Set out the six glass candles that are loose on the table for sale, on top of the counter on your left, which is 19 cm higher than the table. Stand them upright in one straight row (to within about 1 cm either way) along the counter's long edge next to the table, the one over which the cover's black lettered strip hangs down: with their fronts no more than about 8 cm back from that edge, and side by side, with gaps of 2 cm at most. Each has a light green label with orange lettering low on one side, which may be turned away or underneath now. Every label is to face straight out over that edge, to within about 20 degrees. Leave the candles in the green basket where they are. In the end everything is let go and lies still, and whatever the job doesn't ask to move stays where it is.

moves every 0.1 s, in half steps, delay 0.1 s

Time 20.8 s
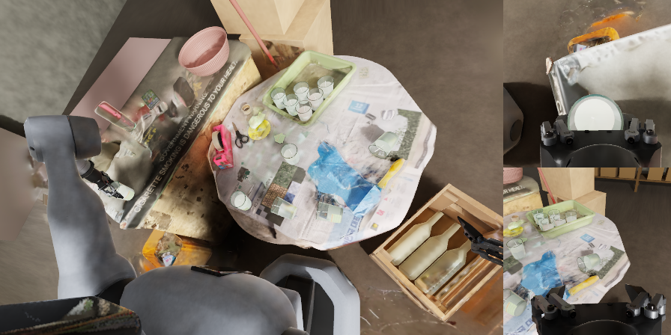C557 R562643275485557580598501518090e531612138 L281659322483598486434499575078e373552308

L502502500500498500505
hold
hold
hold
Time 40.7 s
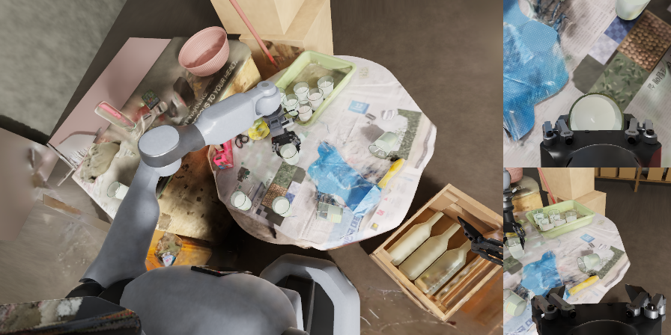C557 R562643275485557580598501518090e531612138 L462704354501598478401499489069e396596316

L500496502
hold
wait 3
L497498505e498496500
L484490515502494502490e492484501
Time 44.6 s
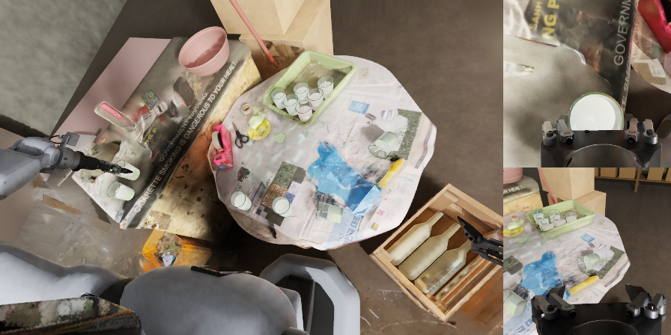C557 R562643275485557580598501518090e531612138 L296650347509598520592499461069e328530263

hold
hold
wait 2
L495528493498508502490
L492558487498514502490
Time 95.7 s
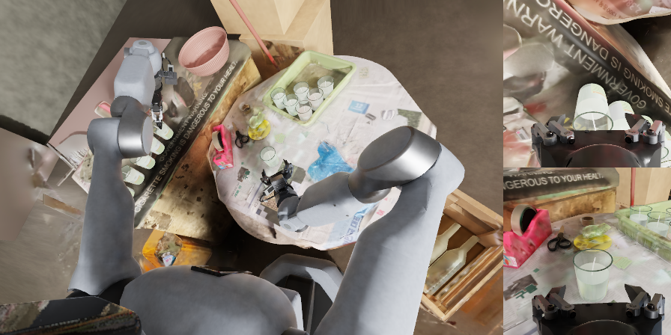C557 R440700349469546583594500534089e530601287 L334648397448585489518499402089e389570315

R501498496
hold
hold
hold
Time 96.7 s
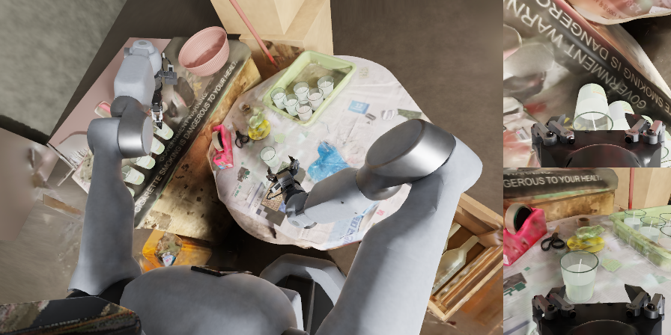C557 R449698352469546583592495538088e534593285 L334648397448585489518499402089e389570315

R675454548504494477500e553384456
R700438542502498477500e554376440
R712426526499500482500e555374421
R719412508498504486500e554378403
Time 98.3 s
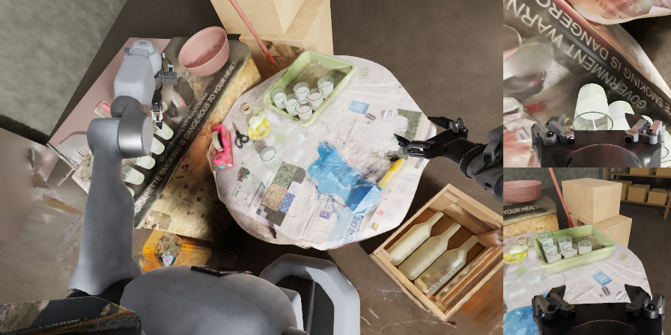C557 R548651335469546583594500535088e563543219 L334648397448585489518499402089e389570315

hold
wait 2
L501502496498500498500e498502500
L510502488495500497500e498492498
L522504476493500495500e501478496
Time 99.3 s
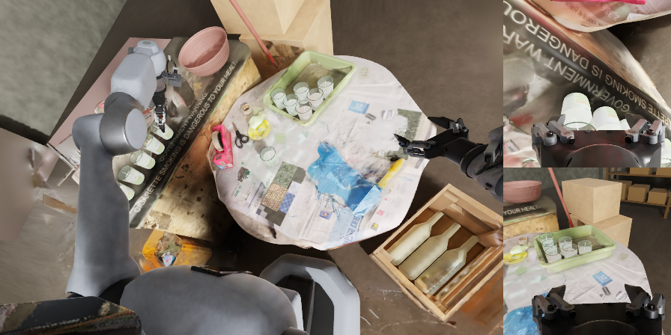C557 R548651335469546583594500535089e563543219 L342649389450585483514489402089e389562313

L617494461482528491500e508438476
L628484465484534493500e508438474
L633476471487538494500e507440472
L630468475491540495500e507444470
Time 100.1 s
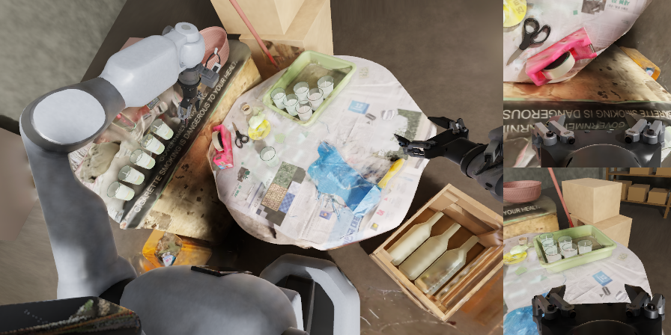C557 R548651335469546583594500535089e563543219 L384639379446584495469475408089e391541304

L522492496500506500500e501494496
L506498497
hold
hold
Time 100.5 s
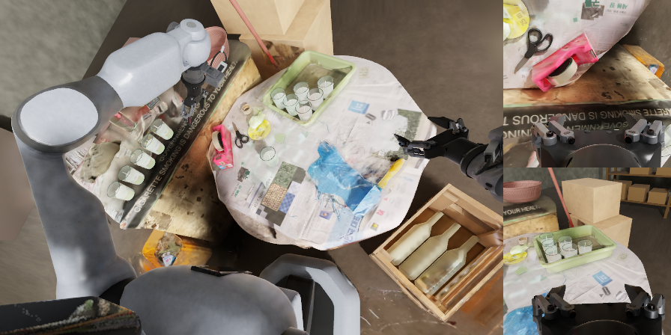C557 R548651335469546583594500535089e563543219 L388638378446584498465475410089e391540303

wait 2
L510522498498504500500e499508504
L533578490498516498500e493526517
L568652474495530495500e485552531
L606702447494544489500e479576542
L645712426497552480500e475588543
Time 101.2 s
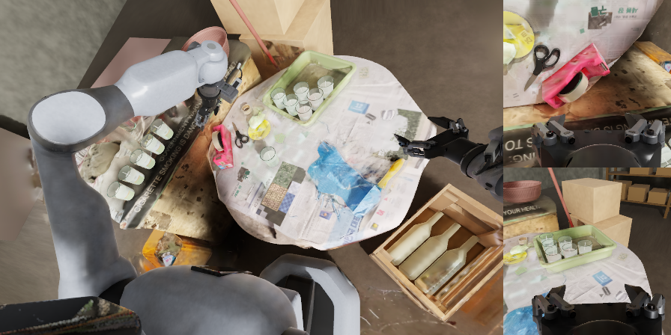C557 R548651335469546583594500535089e563543219 L398656377448585508451477416089e390546307

L674688406499556472500e474592539
L682646401502552467500e475586531
L659596409502542467500e479570522
L607552437502526475500e484546513
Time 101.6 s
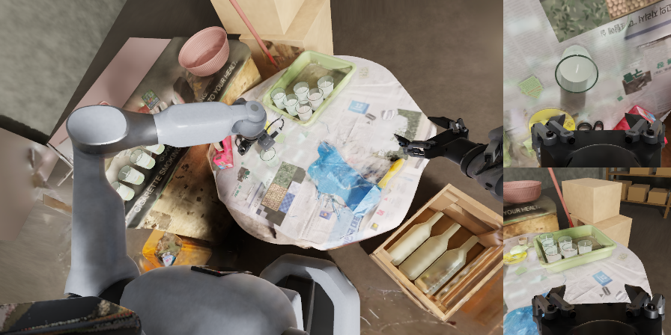C557 R548651335469546583594500535089e563543219 L431688362471592527421493439089e385562313

L543520468500510490500e493522505
L508508490
L498504498
L498504498
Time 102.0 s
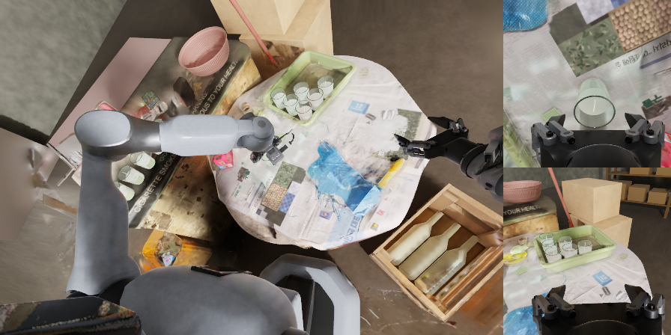C557 R548651335469546583594500535089e563543219 L441692356480593530416499446089e384567315

L498504498
L498504498
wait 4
L500516502
L502534502
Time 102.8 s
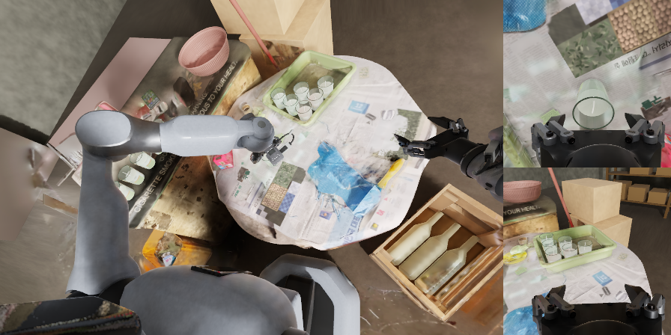C557 R548651335469546583594500535089e563543219 L441693356480594529416499446089e384568315

L497550507
L490552512
L488546514e493546507
L494534509e491540506
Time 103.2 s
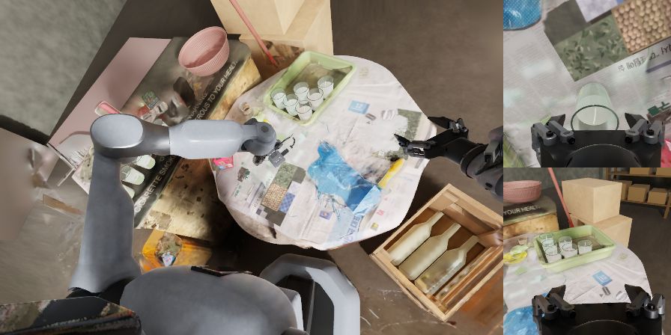C557 R548651335469546583594500535089e563543219 L440702358480593530416499446089e385574316

L497528505498498498495
L497522507498500500495
L497516507
L501508504500500500462
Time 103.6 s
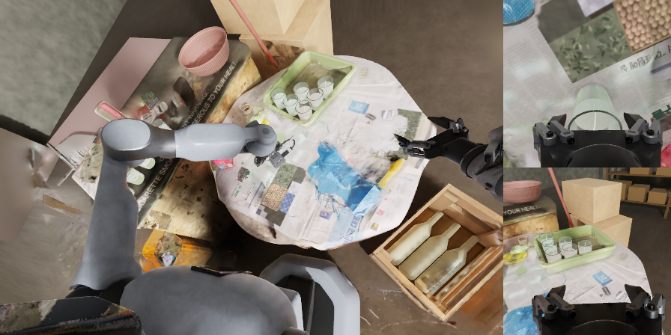C557 R548651335469546583594500535089e563543219 L438707359480594528416498445086e384579317

L502502500500500500462e494510501
L502500500500500500473e494508501
L502500498500500498479
L502500500500500498479
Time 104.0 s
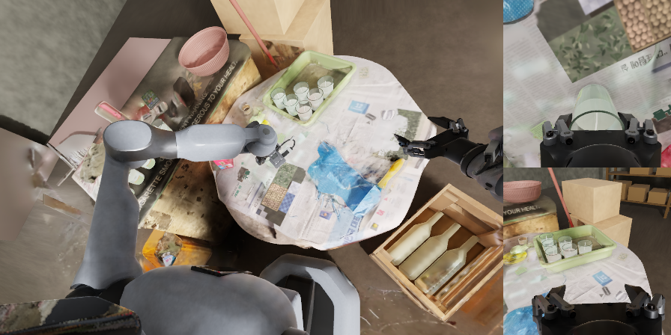C557 R548651335469546583594500535089e563543219 L438708360480594529416498445069e383581317

L502500500500500500479
L502486500
L502470500
L503472504
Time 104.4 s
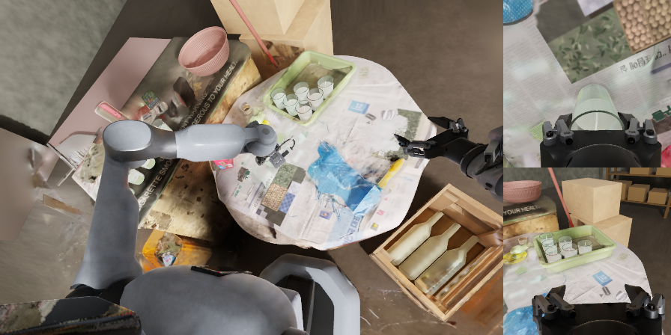C557 R548651335469546583594500535089e563543219 L438707359479594528416498445069e383580317

L503482508
L500494502
L500496502
L501496504
L501496504
hold
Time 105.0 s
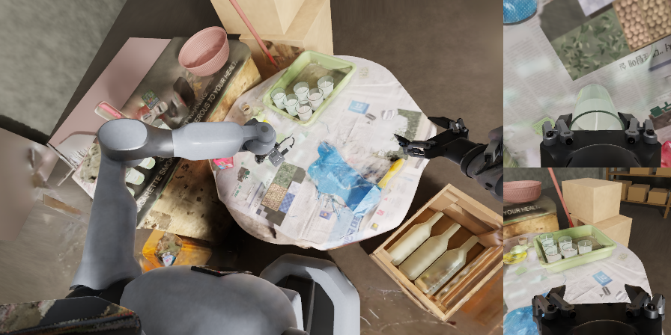C557 R548651335469546583594500535089e563543219 L439704359480594528416498445069e382579317

hold
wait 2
L497498509502502500490e498496498
L494490534508508499490e496488499
L485478568516514499490e491476497
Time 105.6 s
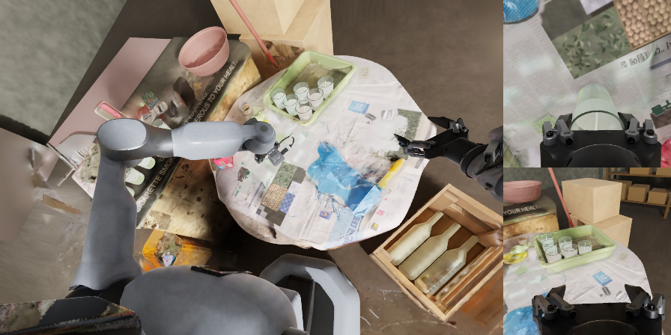C557 R548651335469546583594500535089e563543219 L439704361481593530415500447069e382578317

L474466596524520500490e489466494
L468452617529528501490e486454492
L459438627529532503490e484444489
L456424630529536505490e483438485
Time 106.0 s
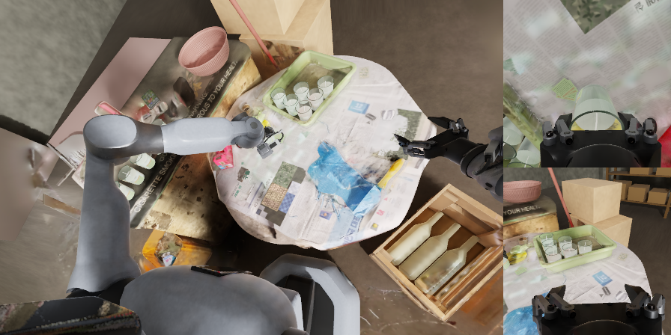C557 R548651335469546583594500535089e563543219 L435696381489587548407508464069e380570315

L448412629530540507490e480434479
L437406617526542510490e477430476
L425406594520540511490e474428470
L414406574514540512490e474426466
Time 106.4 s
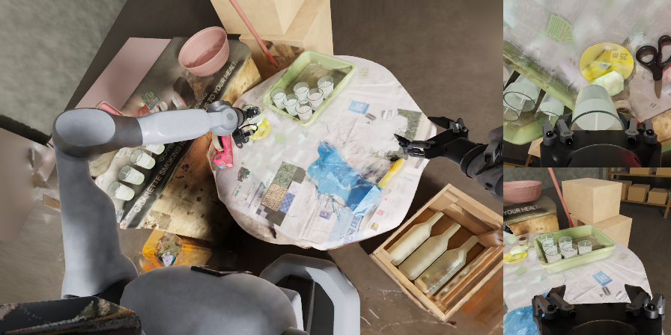C557 R548651335469546583594500535089e563543219 L426679404504576564400508496069e376557311

L401410552507538515490e473428462
L387418530501532516490e472432458
L380426509497526515490e472436456
L372434490490522514490e474440456
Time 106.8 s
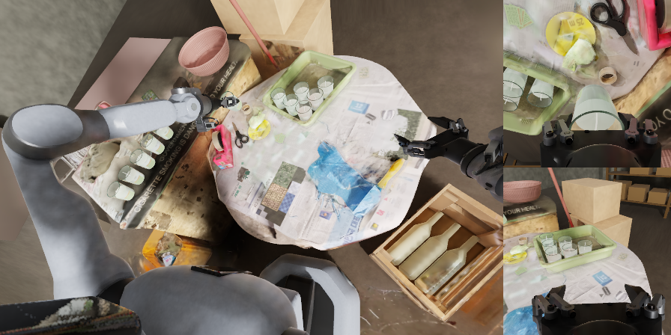C557 R548651335469546583594500535089e563543219 L408664411516576563403499525069e370543303

L368438475488516510490e474446456
L372442466487510508490e476452455
L381450458485506509490e479460459
L399458457485504507490e482468465
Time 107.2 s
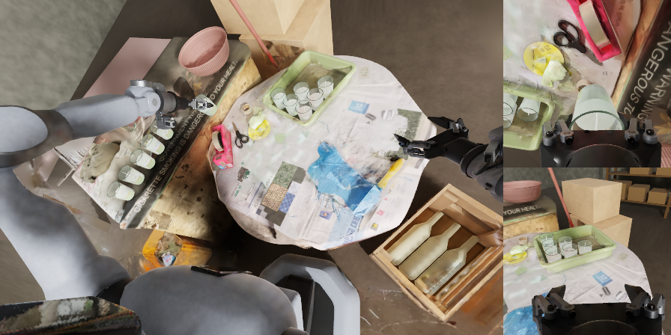C557 R548651335469546583594500535089e563543219 L384653403517583552407496537069e365533295

L417464464488500502490e485474472
L436472473492498501490e490482477
L461482485e494490487
L485490495e497496494
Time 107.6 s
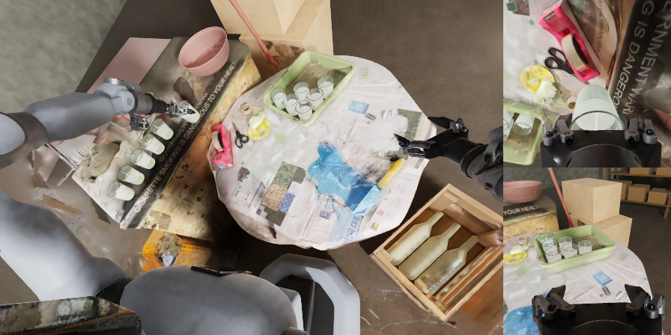C557 R548651335469546583594500535089e563543219 L369647396516588545408497538069e362528290

L496498499
hold
hold
hold
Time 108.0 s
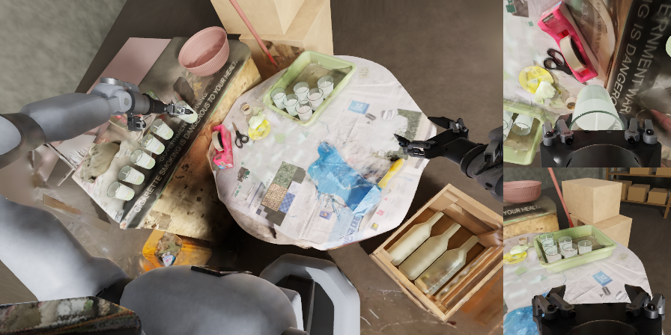C557 R548651335469546583594500535089e563543219 L368646395516588545408497538069e362528289

L491502506498500500490e501506506
L474506517496498499490e501518518
L449514533496496501490e502534534
L425522546494496501490e502552546
L411524550492496501490e503566554
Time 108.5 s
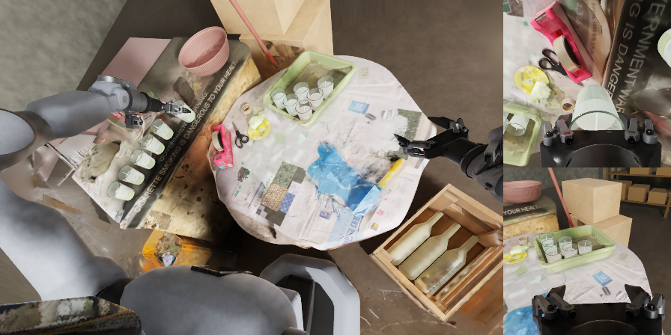C557 R548651335469546583594500535089e563543219 L363648399517589542407499537069e362533293

L405522551493496505490e501574555
L409518550493498507490e501580551
L424516544493500505490e500582547
L437514535495500507490e501578540
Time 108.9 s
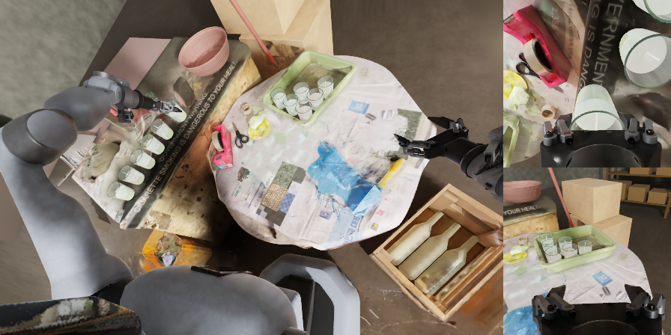C557 R548651335469546583594500535089e563543219 L347652408515592537407501536069e362547303

L452512529495502507490e501568530
L471508519495504505490e500558522
L480504514e498536513
L491502506e499514504
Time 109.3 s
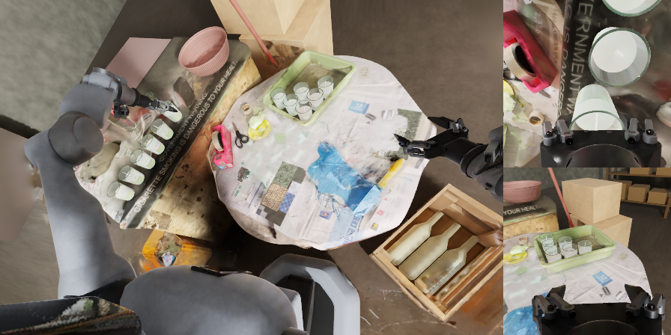C557 R548651335469546583594500535089e563543219 L339654412513594533407499538069e362559309

L496502503
hold
hold
hold
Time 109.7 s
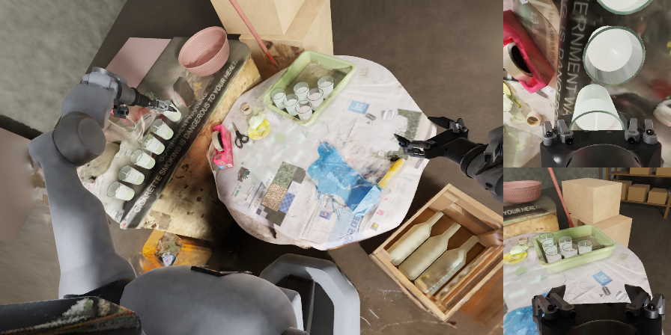C557 R548651335469546583594500535089e563543219 L338654413512594533408499538069e362561309

hold
L494518491500508500490
L491534483500516500490
L489536484498510500490
L494528491
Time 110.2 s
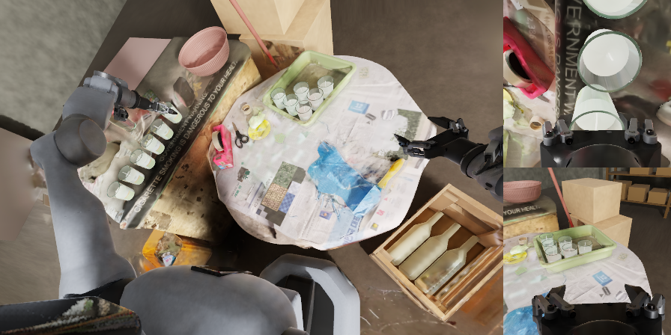C557 R548651335469546583594500535089e563543219 L337658411514594532410499544069e361562310

L502512500500500500522
L503502504500500500522
L502500502500500500518
L502502500500500500506
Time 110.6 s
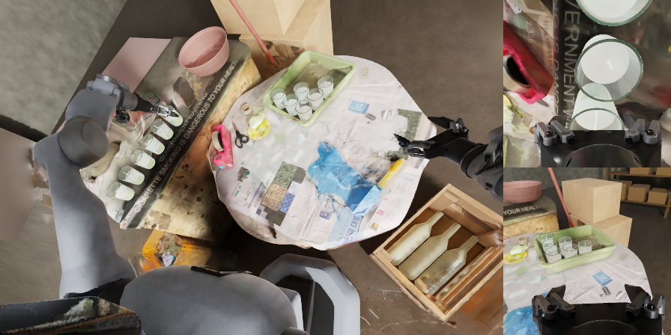C557 R548651335469546583594500535089e563543219 L336660411514594532410499544087e360563310

L502504498
L504504497
hold
L496460487
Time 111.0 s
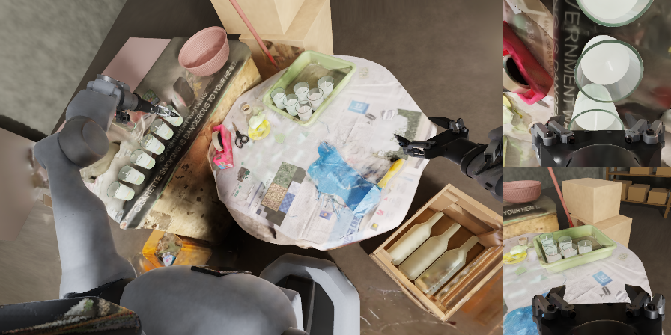C557 R548651335469546583594500535089e563543219 L336660410514594532410499544089e360562309

L489418473
L486408478
L491430485
L494438489
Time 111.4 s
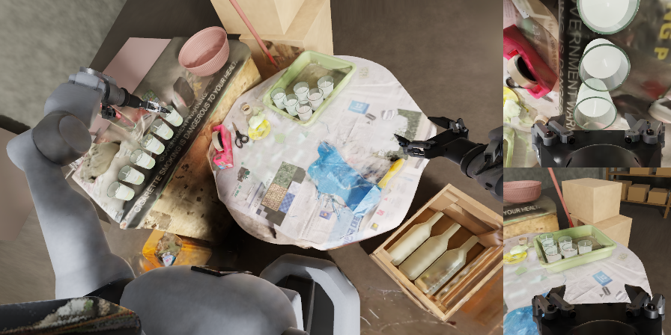C557 R548651335469546583594500535089e563543219 L335647407515594532410499544089e361553306

L497428496
L498450502
L497480505
L496502499
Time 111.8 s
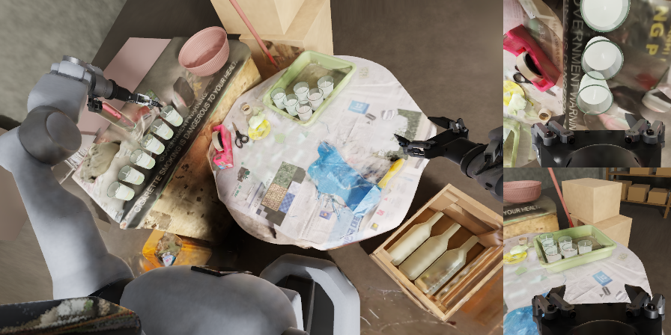C557 R548651335469546583594500535089e563543219 L335636406515594532410499544089e361549304

L495502497
L495504497
L495504497
L498502498
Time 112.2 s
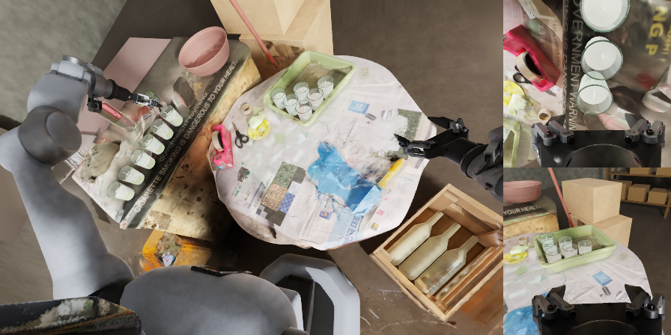C557 R548651335469546583594500535089e563543219 L335636406515594532410499544089e361549304

hold
hold
hold
hold
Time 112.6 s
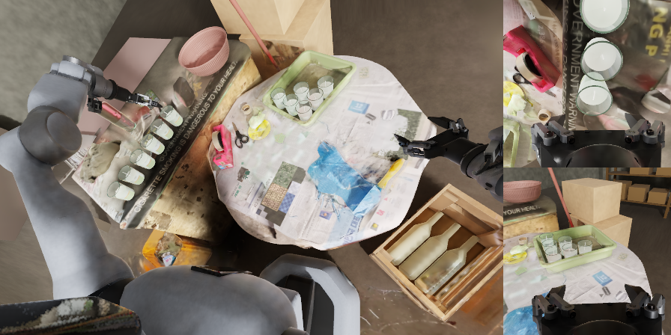C557 R548651335469546583594500535089e563543219 L335636406514594532410499544089e361549304

hold
hold
hold
hold
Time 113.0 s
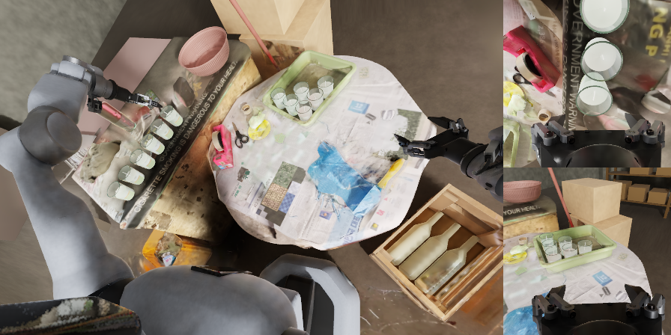C557 R548651335469546583594500535089e563543219 L335636406514594532410499544089e361549304

done
